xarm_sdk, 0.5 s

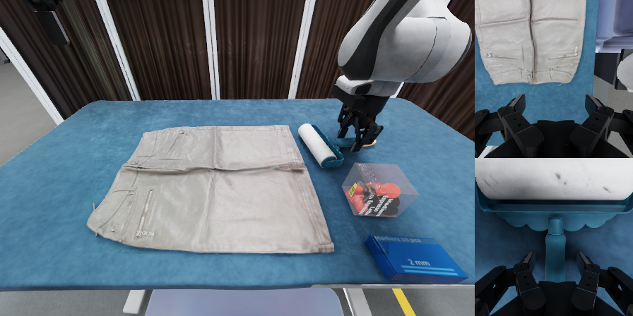R 551 -313 21, -1 2 -100, 98 19 0, 60. L 331 253 310, 0 1 -100, -100 -3 0, 85. Camera 84 -10 361, 74 4 -67, 5 -100 -1
right.set_servo_cartesian([550.6, -313.2, 20.7, -179.7, -1.1, 101.0])
right.set_gripper_position(598)
left.set_servo_cartesian([330.6, 253.1, 309.8, 179.9, 0.5, -88.5])
left.set_gripper_position(849)

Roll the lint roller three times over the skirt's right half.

right.set_servo_cartesian([550.6, -313.3, 20.7, -179.7, -1.0, 101.0])
right.set_gripper_position(41)
